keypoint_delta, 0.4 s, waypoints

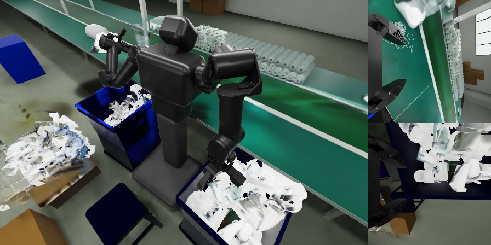R 98 801 337, -26 95 -16, -67 -30 -68, 87. L -369 632 1356, 73 57 38, 47 0 -89, 94. Camera 847, 0 73 68, 100 0 0

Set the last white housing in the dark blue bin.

done
